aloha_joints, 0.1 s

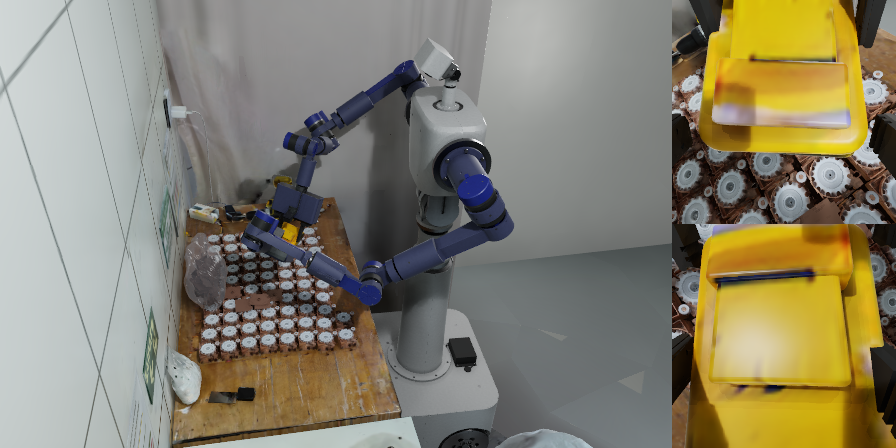R joints -31 98 34 -80 37 94 6, 493 68 196, 31 28 -91, 83 -54 12, 65. L joints 33 96 -74 -60 -66 105 87, 526 116 186, -25 -75 -61, -84 49 -25, 81. Camera 515 1619 1291, -9 -82 -56, -99 11 0
[0.575, 1.681, -1.294, -1.043, -1.159, 1.835, 1.513, 0.99, -0.546, 1.718, 0.594, -1.393, 0.648, 1.640, 0.113, 0.79]

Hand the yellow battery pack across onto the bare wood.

[0.581, 1.685, -1.290, -1.045, -1.154, 1.829, 1.514, 1.00, -0.546, 1.718, 0.594, -1.393, 0.648, 1.640, 0.113, 0.29]
